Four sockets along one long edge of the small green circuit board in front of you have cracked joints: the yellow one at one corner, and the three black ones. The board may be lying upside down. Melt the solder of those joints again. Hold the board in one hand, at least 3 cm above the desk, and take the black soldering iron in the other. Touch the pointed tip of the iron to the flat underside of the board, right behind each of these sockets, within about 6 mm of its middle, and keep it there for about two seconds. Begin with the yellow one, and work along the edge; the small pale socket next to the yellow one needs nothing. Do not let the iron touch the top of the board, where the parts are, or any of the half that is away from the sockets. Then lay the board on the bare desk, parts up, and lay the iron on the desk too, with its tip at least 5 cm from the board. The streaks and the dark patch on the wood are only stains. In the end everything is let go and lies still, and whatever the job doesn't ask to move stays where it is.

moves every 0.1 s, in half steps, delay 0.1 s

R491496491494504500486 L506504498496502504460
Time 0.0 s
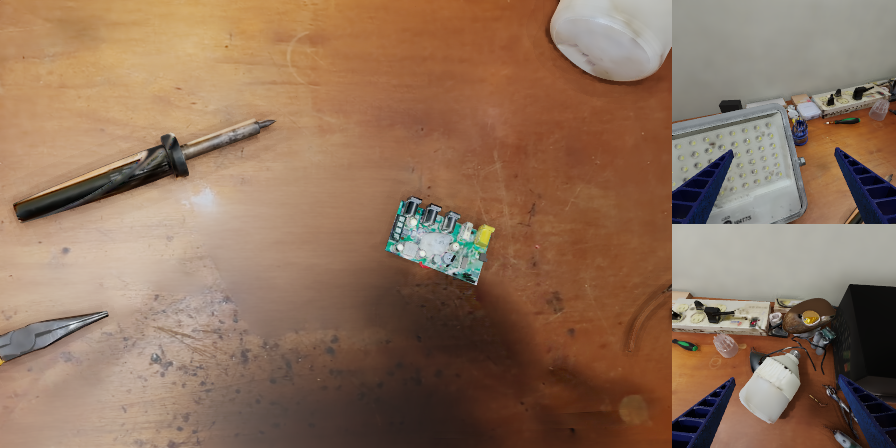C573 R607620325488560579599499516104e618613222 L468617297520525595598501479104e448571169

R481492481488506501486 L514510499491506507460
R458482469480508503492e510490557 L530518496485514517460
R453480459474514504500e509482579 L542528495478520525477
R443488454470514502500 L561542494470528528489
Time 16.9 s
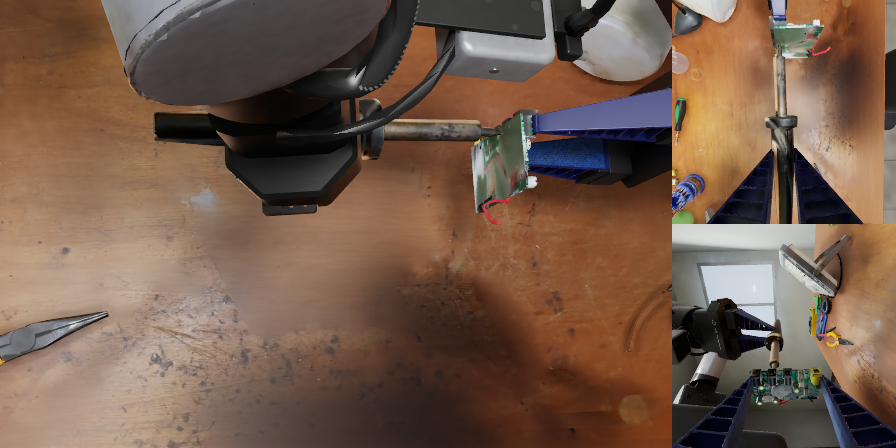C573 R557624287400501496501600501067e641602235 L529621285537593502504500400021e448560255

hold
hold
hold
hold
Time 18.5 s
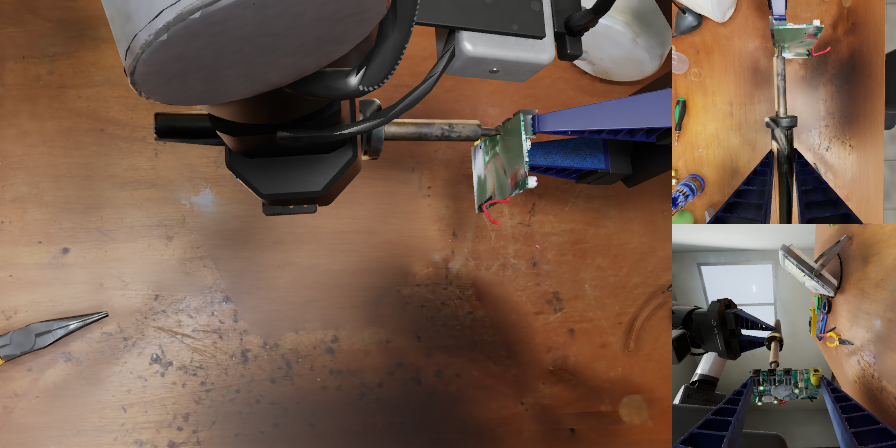C573 R557624287400501496501600501067e641602235 L529621285537593502504500400021e448559255

L492496499
L492484499
L492478501
L496482502
L502490502
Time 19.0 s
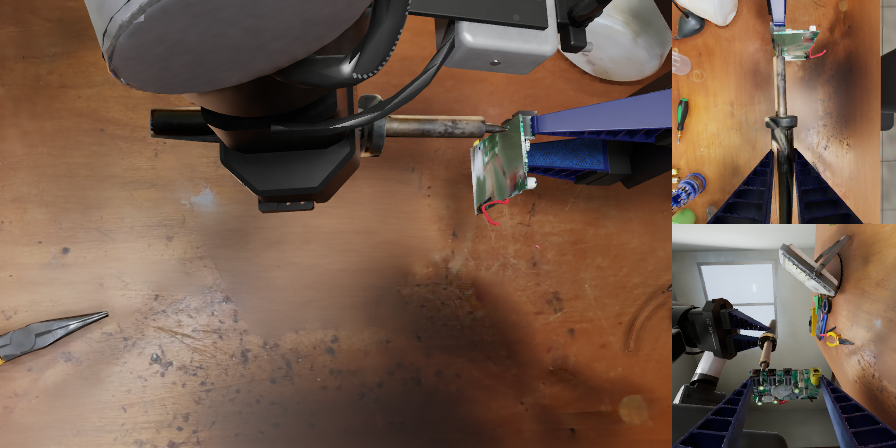C573 R557624287400501496501600501067e641602235 L528618285538593502504500400021e448558254

L504496500
L506498500
L506498500
L504500502
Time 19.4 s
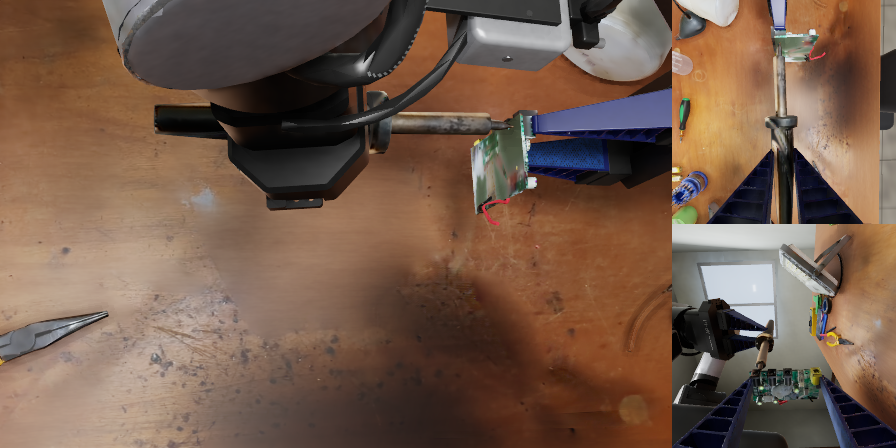C573 R557624287400501496501600501067e641602235 L529617285537593502504500400021e448558255

hold
hold
hold
hold
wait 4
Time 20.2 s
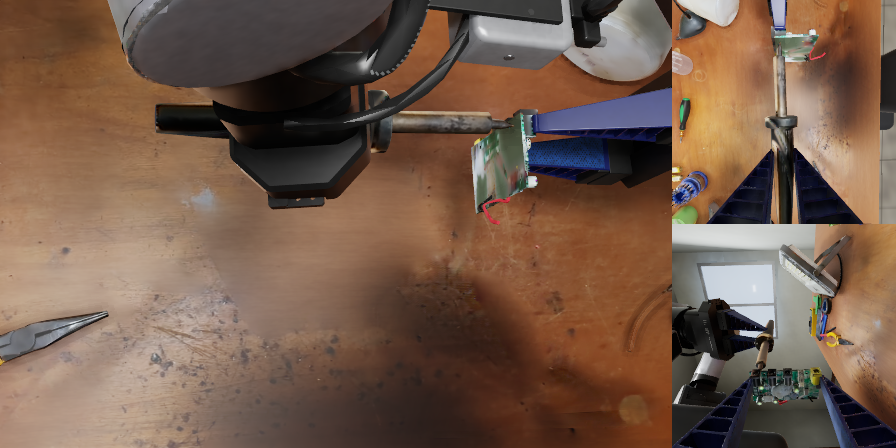C573 R557624287400501496501600501067e641602235 L529617285537593502504500400021e448558255

hold
hold
hold
hold
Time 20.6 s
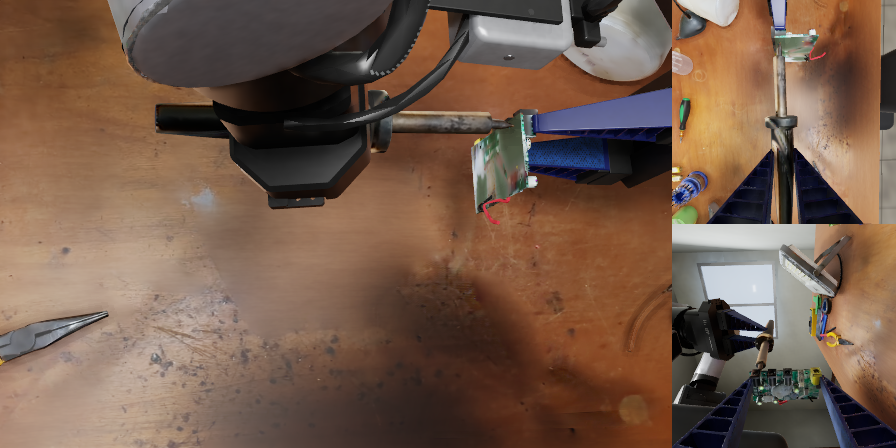C573 R557624287400501496501600501067e641602235 L529617285537593502504500400021e448558255

hold
hold
hold
hold
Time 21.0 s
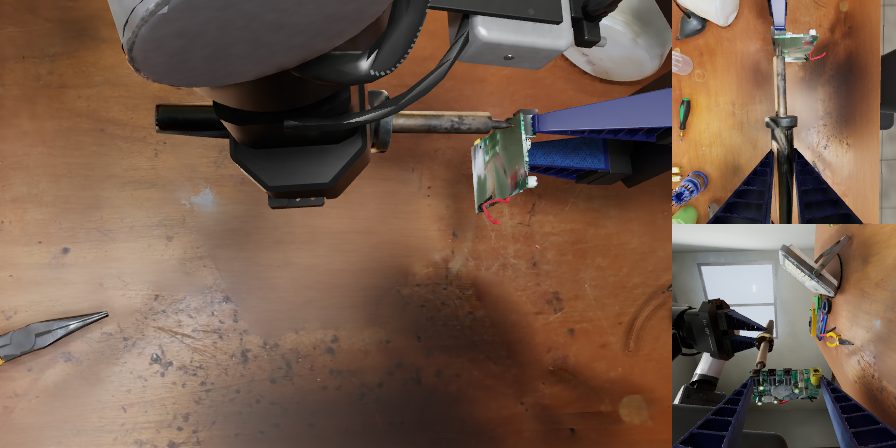C573 R557624287400501496501600501067e641602235 L529617285537593502504500400021e448558255

hold
hold
hold
hold
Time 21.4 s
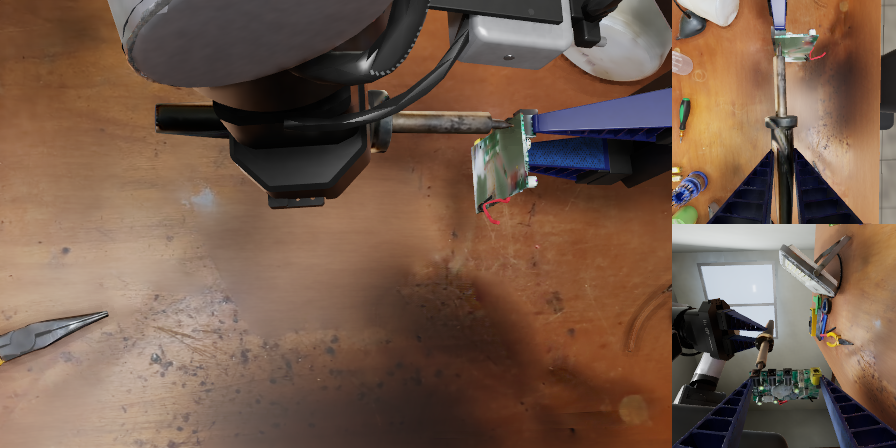C573 R557624287400501496501600501067e641602235 L529617285537593502504500400021e448558255

hold
hold
hold
R506502500 L498498500
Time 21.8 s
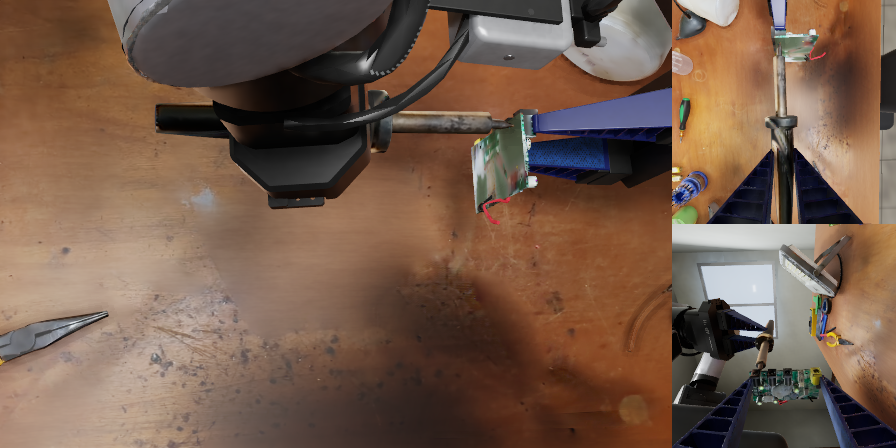C573 R557624287400501496501600501067e642602235 L529617285537593502504500400021e448558255

R512502501500500496490 L492498499
R522516501499500480490 L478504499500496500490
R530526502500500466490 L466510496500494500490
R530540502504500448490 L467528488500484498490
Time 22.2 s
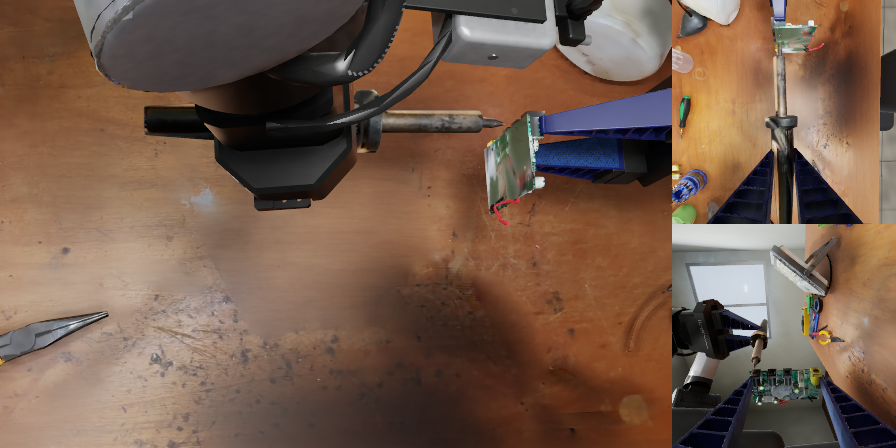C573 R561627288401514496514599500067e646598235 L526618285538593502506500400021e445558252

R530550500504500436490 L471544482500472498490
R526554500507498430490 L484570471500460498490
R524556500505498426490 L496588466500452498490
R522556499505496426490 L505602452498448498490
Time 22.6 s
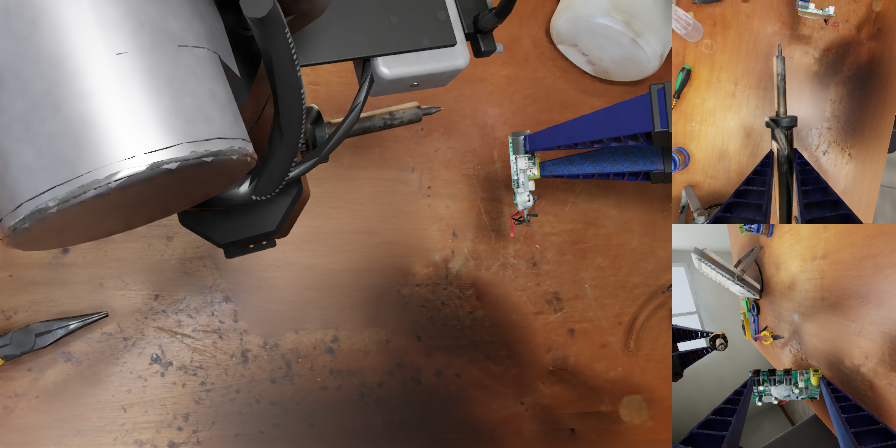C573 R567640288421561497561579500067e654589240 L522631282537592516535502406021e441564243

R524558500507496426490e481472567 L511606453498446496490
R524560500505496426490e455490573 L513606451496450496490
R520560501503496428490 L507608452496452496490
R520560503504496434490 L505598460498462498490
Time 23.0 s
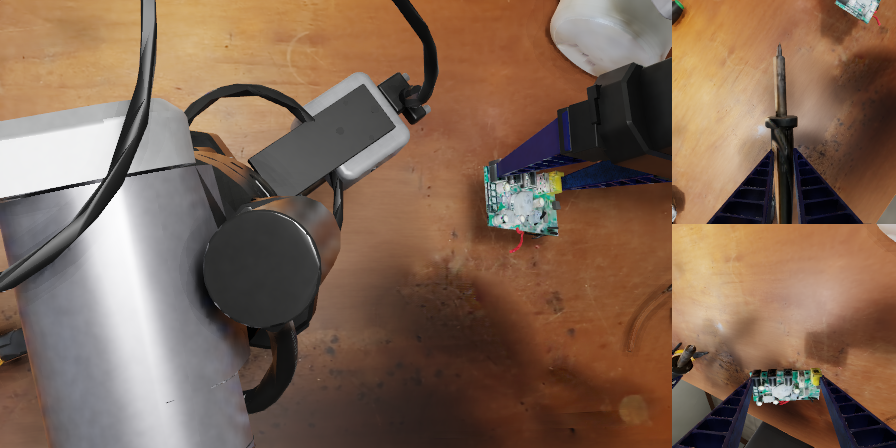C573 R573653289465594499594535503067e648584253 L525651276532590531568501427021e444580234

R522562503504498438490 L500590466496470500490
R518560501501498454490 L499570478496480500490
R510554501500498470490 L497556484496488500490
R512544503501502484490 L494538494500494502490
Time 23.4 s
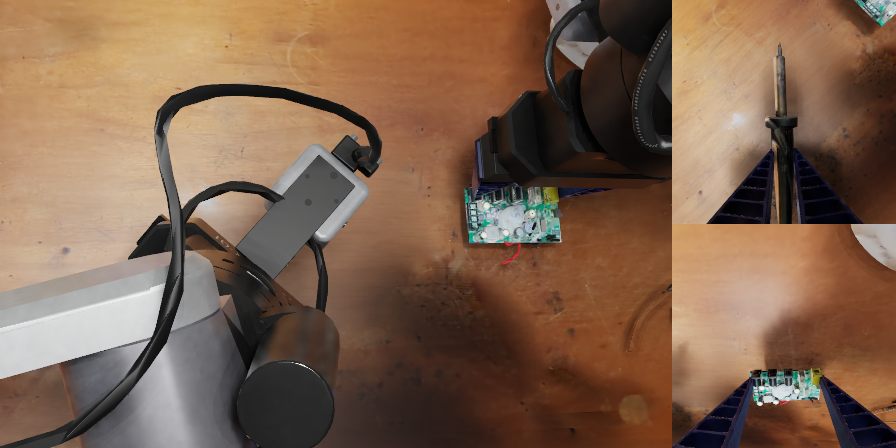C573 R576665289498600500600502505067e634586263 L526665271528590535579499438021e449591226

R504532500 L494528494
R504520500 L496516496
R502512498 L494510496
R502506502 L494506498
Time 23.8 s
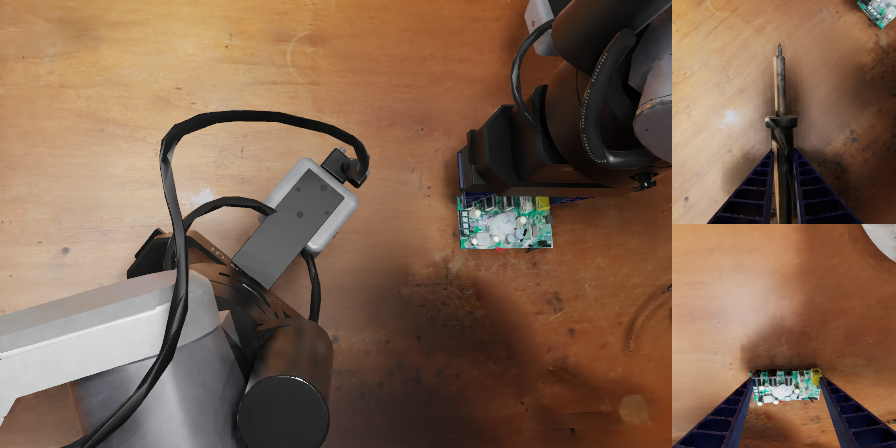C573 R576669289500600501600500504067e631588263 L526669271527590535579500439021e450593224

R502504500 L494506498
L496504498
L496504498
L496504498
L494504498
L494502498
L496502498
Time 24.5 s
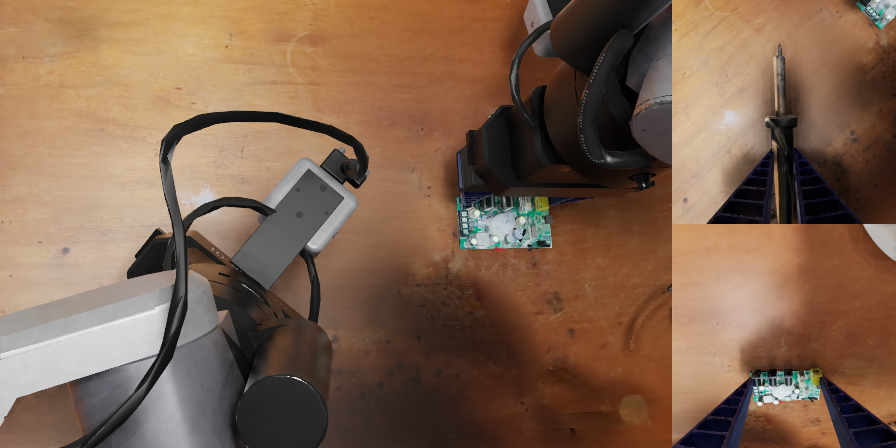C573 R577670289500600501600500504067e631588263 L526669271527590535579500439021e450593224

hold
hold
hold
R502500500500500500523 L498502498498500500528
R502500500500500500523 L498502498498500500528
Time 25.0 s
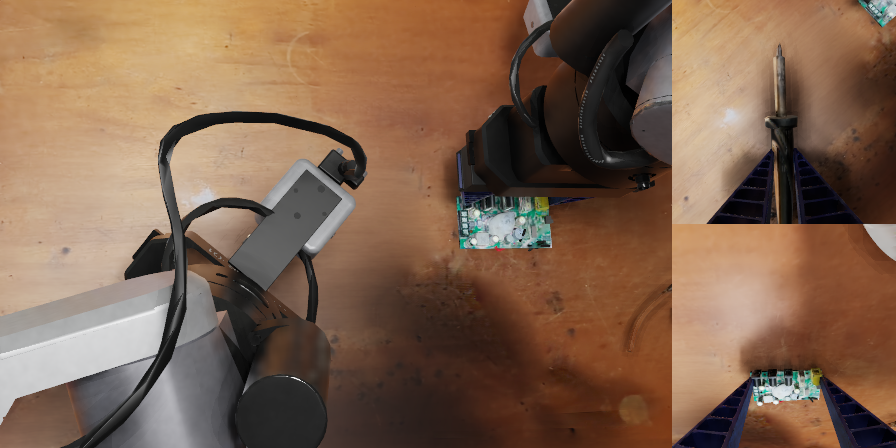C573 R577670289500600501600500504069e631588263 L526669271526590535579500439023e450593224

R502500500500500500519 L500500502500500500522
L502498502502500500505
hold
hold
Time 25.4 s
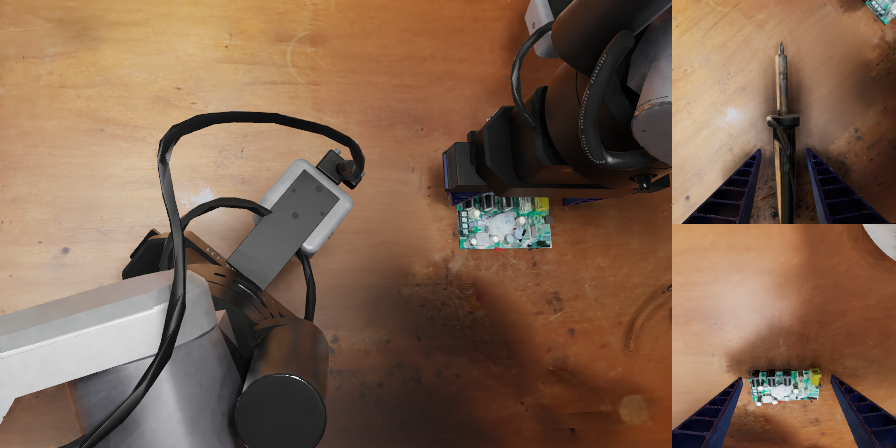C573 R577670289500600501600500504089e631588263 L526669271526590535579501439047e450593224

hold
R500488502 L502488500
R500480502 L500478502
R497456512 L499456516
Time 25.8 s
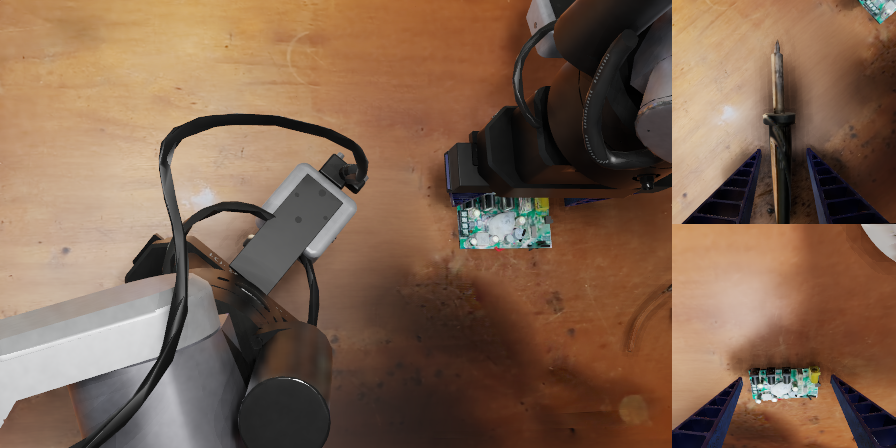C573 R577669289500600500600500504089e632587263 L526668270526590534579500439047e450593224

R497436520 L498438526
R496442528 L500442530
R498458526 L498456528
R501480514e499476518 L499476518
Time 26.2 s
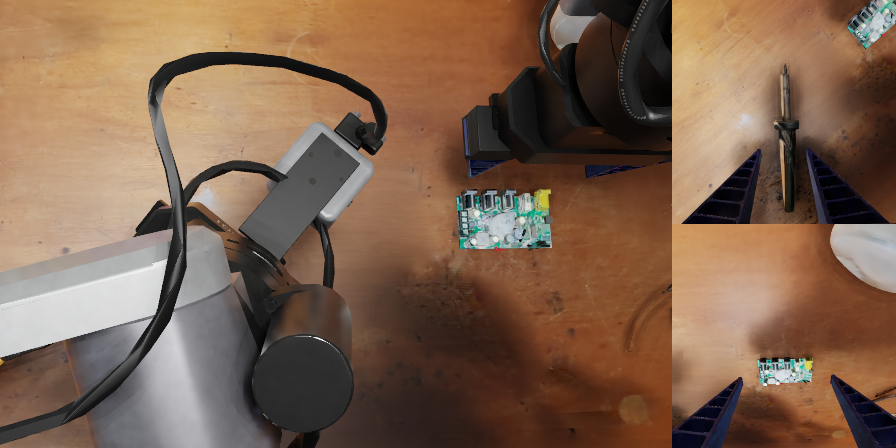C573 R576658293500600500600500505089e632583266 L526658274526590534579500439047e449590228

R502492506e501482512 L499490512
L498498504
L498498504
L498498504
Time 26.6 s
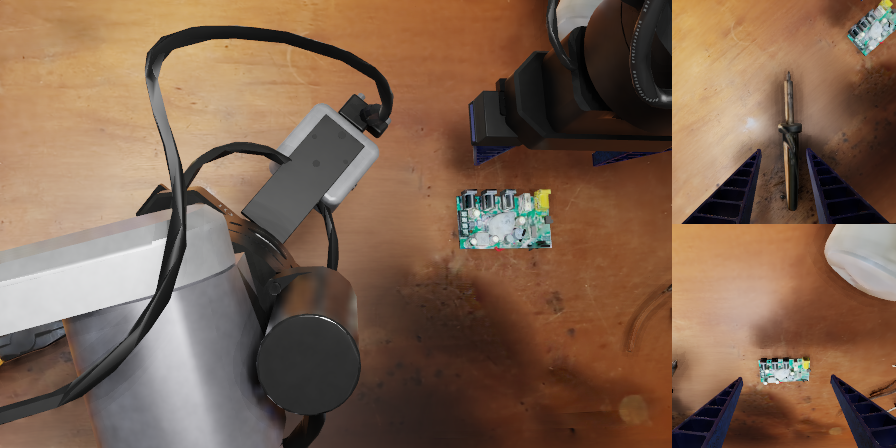C573 R577657294500600501600500504089e632581268 L526657275526590534579500439047e448590229

hold
hold
hold
hold
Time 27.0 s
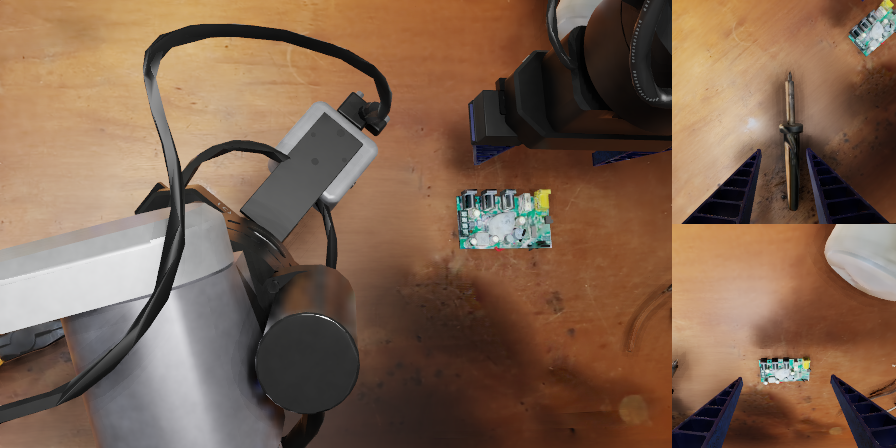C573 R577657294500600501600500504089e632581268 L525656275526590535579500439047e448589229

hold
hold
hold
hold
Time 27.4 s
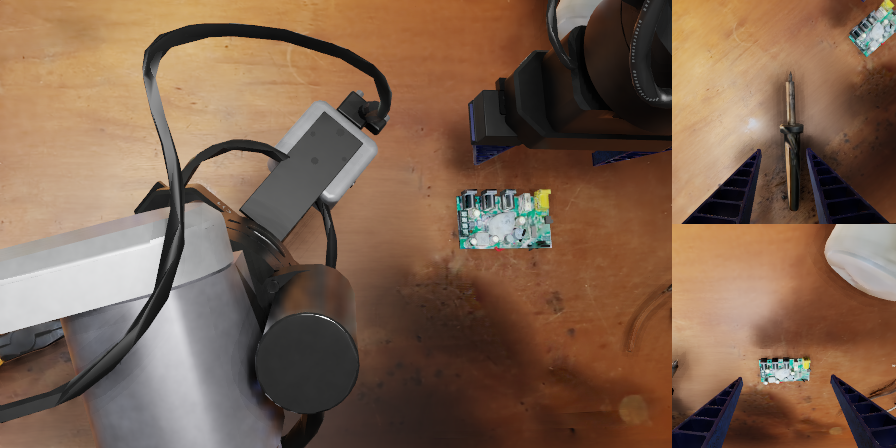C573 R577657294500600501600500504089e632581268 L525656275526590535579500439047e448589229

hold
hold
hold
hold
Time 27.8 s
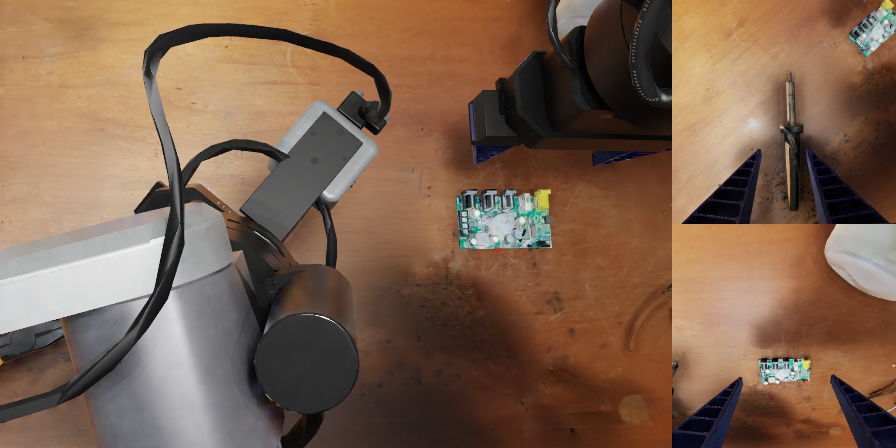C573 R577657294500600501600500504089e632581268 L525656275526590535579500439047e448589229

done
